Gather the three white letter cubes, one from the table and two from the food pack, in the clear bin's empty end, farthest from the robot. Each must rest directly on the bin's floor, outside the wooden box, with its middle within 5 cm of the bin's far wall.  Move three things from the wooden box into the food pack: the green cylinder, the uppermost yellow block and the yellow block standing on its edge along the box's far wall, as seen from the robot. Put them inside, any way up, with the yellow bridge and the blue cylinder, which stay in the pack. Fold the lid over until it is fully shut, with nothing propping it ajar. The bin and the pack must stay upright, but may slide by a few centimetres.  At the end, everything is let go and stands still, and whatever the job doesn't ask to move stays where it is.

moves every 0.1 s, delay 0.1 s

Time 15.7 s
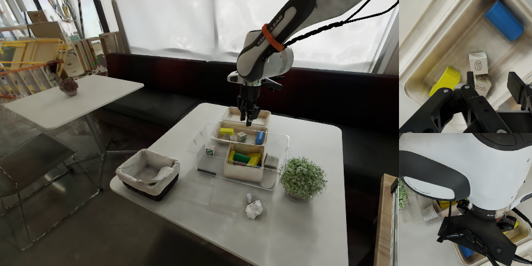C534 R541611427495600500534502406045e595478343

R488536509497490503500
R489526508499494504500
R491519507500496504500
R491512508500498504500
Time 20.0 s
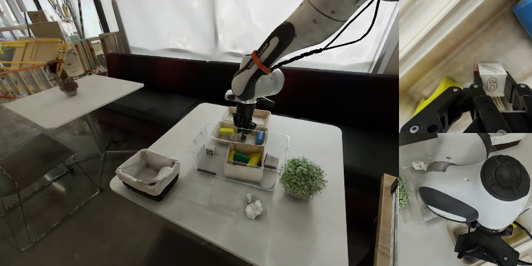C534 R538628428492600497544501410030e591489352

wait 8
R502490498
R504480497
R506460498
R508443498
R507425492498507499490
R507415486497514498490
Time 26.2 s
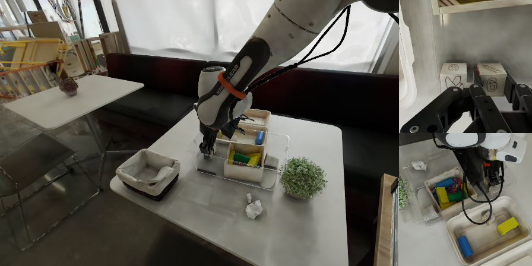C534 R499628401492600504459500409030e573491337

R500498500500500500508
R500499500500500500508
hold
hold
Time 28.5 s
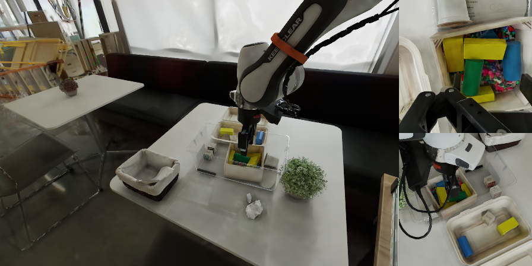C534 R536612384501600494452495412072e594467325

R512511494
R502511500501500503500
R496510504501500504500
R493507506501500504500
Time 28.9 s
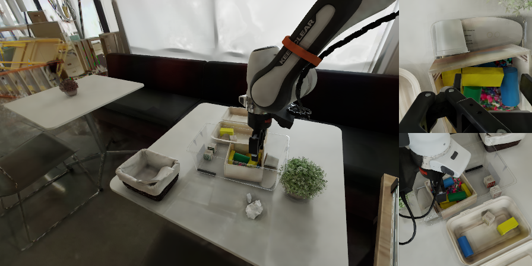C534 R542614380503600492452494413072e597466324

R491505508502500504500
R491505508502500505500
R491504508502500505500
R491504508501500504500
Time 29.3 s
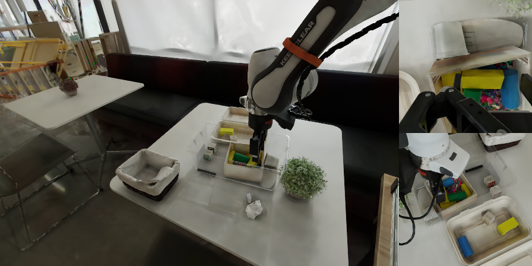C534 R543615380502600492452494413072e597466324

R491504508501500504500
R492503507501500503500
R493503505
R495502503
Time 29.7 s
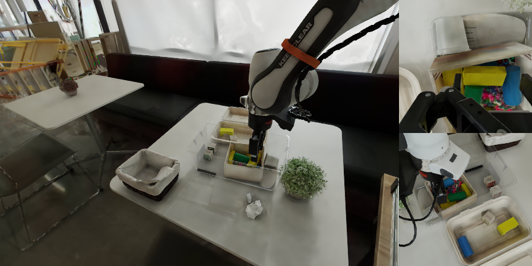C534 R542616381500600493452494413072e596466324

R496501502
R497500501
R498499501
hold
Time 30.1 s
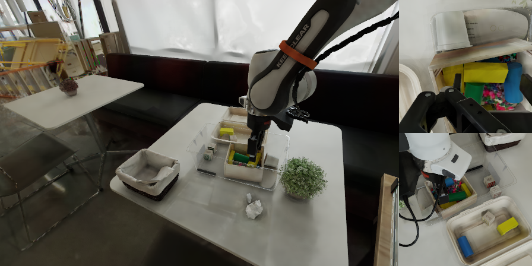C534 R541616382499600494452494412072e595467325

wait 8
R502500500
R503500501
R502504501
R501507501
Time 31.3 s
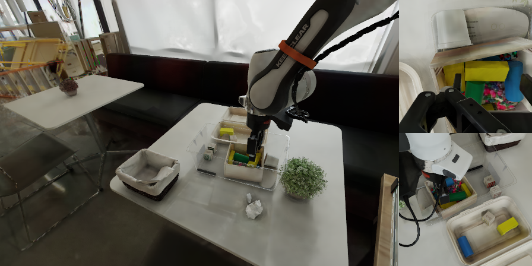C534 R541616382499600494452494413072e595467325

R499512501
R497515502
R496516503
R496516503
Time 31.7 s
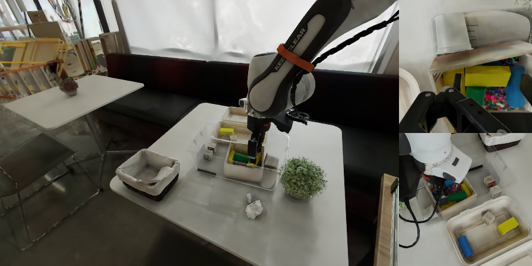C534 R541619381500600492452493413072e594468326

R496514503
R497511503
R497508503
R497507504
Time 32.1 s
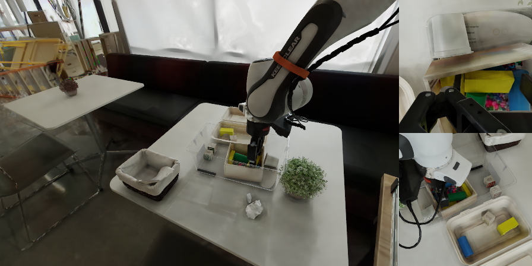C534 R541622381500600492452493413072e592470328

R497505504
R498503503
R498502503
R498502503
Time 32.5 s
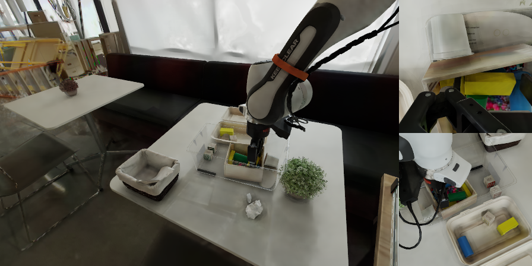C534 R541623381500600492452493413072e592470328

R498501503
R498501503
R498501503
R498501503
R499502502
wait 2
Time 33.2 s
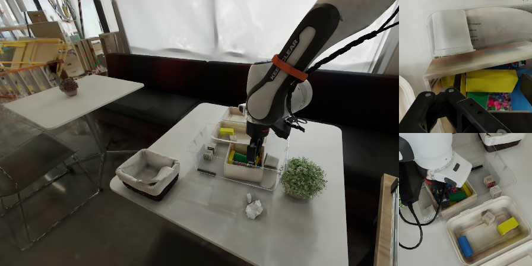C534 R541623382499600493452494413072e592471329

hold
hold
hold
hold
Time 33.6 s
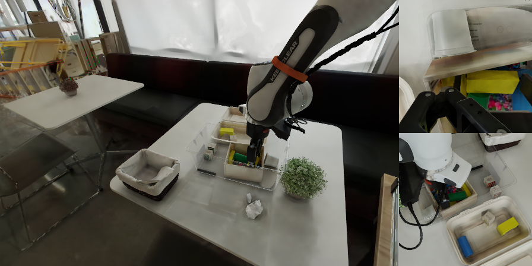C534 R541624382499600493452494412072e591471329

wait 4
R500498500500501500460
R500498500500501500460
R500499499500501500460
R500499499500501500460
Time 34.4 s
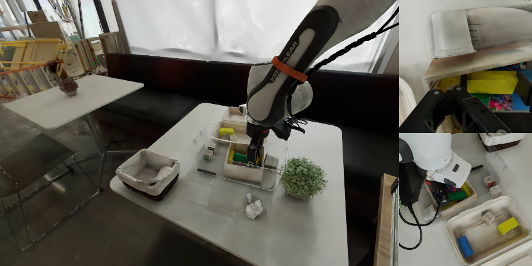C534 R541624382499600493452494413059e591471329

R500499499500501500460
R500499499500501500460
R500499499500500500460
hold
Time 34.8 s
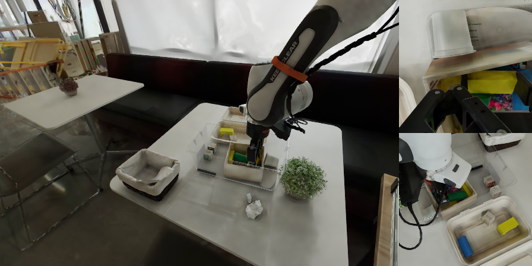C534 R541624382499600493452494413059e592471329

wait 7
R502489499
R504479499
R504461500
R505447501
R509433507500500500490
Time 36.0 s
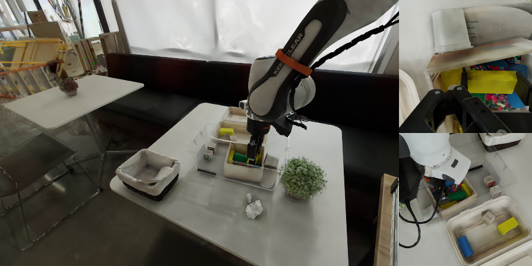C534 R540618382497600494452493413059e595468326

R514425513502499501490
R523433528505497504490
R530444541508496508490
R536465552509493511490
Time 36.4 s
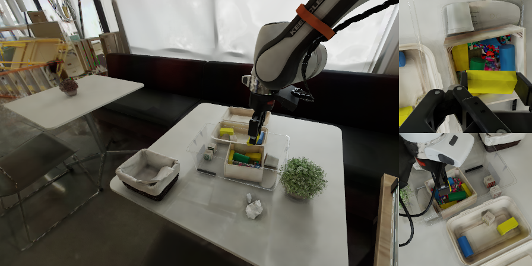C534 R541598387492600498452494412059e605461318

R538481558510492513490
R530500560510492514490
R523512560510492513490
R514526557510492512490
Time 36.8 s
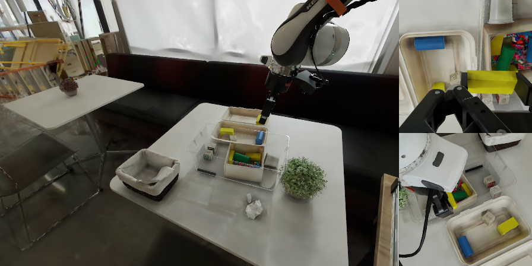C534 R551590403477597507458496410059e612459317

R508537558509492510490
R500553553508493507490
R493566548506494506490
R486572538504495503490
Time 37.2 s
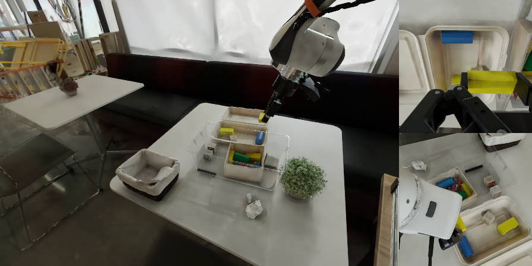C534 R556598415465593513462499407059e608463325

R481573531503496501490
R478565526502497500490
R476556523502498500490
R479544521
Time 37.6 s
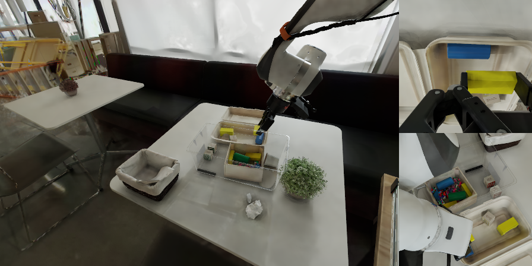C534 R553616420463592514465500406059e600473339

R483536519
R487527517
R491521515
R494515512
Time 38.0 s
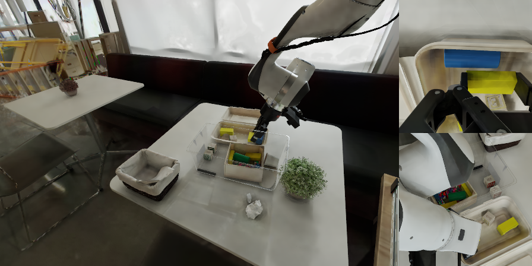C534 R549625422463592514465500406059e597479346

R497511509
R498509508
R498508508
R497508507
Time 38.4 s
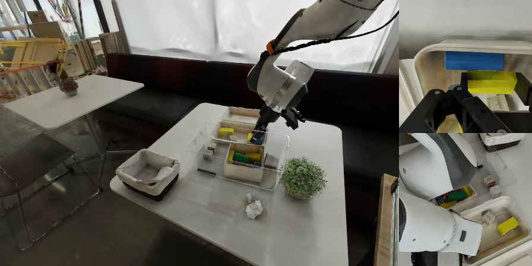C534 R549626423463592514465500407059e596481347

R497508507
R497508507
R498507506
R499505504
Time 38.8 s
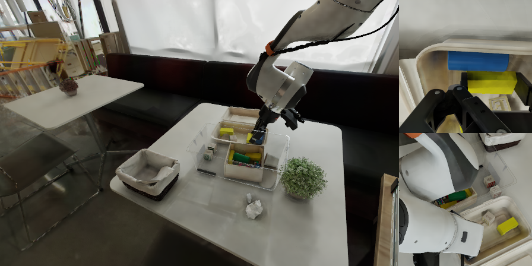C534 R548628424463592515466501406059e596482348

R499502502
hold
R500498499
R500498499
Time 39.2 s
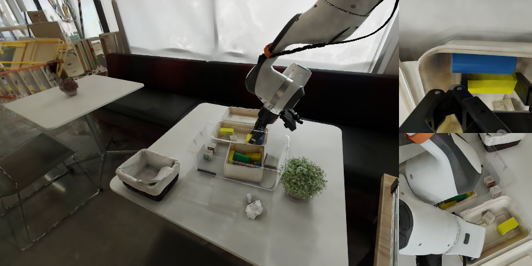C534 R548629425463592515466501406059e596483349

R501498498
R501498498
R501498498
R501498498
R501498498
R501498498
R501498498500500500514
R501498498500500500510
R501498498500499500510
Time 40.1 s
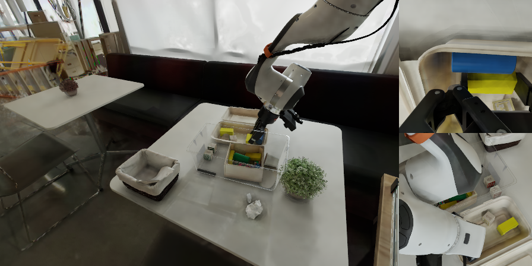C534 R548629425463592515466501406061e596483349

R501498498
R501498498
R501499498
hold
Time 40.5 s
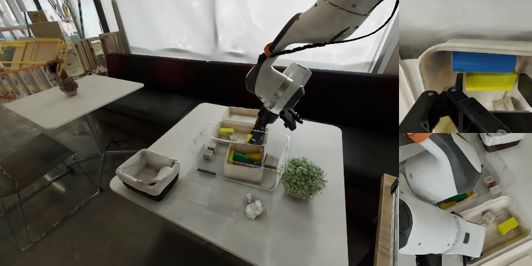C534 R548628425463592515466502406068e596483349

hold
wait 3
R504491497
R509482493
R511471493498507498500
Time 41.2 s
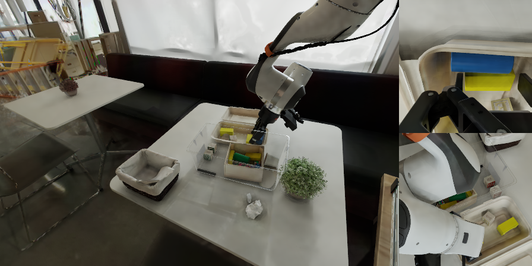C534 R549627425463592515466502406068e596481347

R512462493496514496500
R509462493495520494475
R503464491494523493475
R498470489493524493477
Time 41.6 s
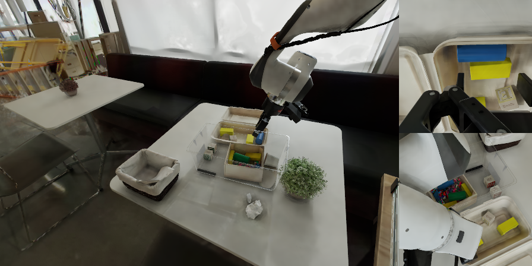C534 R552618425468593518454501411061e597476342

R497475490492525493487
R495479493491527493500
R494482496491528493500
R487487499490530493500
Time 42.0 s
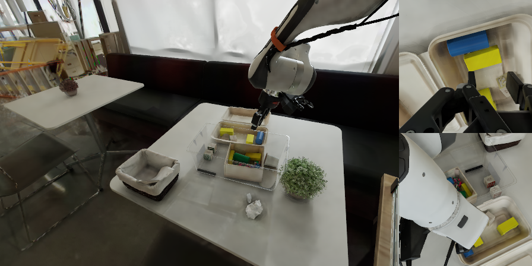C534 R551611423479596517434499425042e593472333

R480491502489532493500
R469499508489534493500
R462507515489534493500
R457519520489534492500
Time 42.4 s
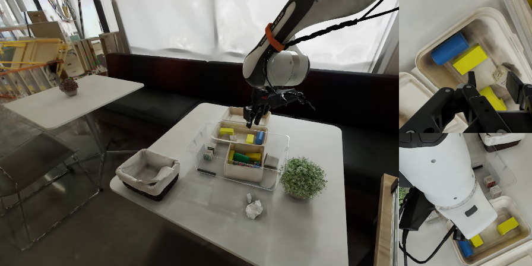C534 R545607420486599510414493450042e588472328

R455527524489534492500
R459533524490533492500
R463536523490532493500
R472535518492526495500
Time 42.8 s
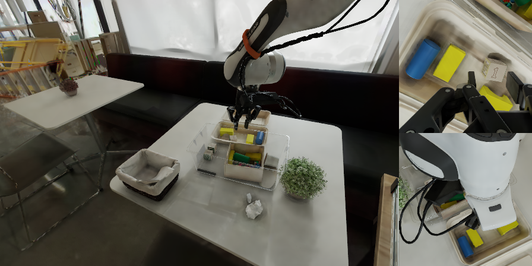C534 R534612422492600500402492482042e579481331

R480532515494520497500
R488525511496513498500
R493518508498508498500
R493511506499505498500
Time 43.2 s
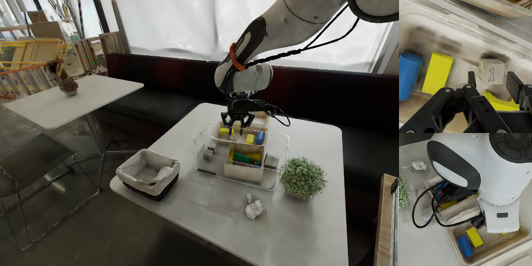C534 R531621424493600495400493500042e573489335

R492506504499503499500
R491504504
R491504504
R491504504
R492504503
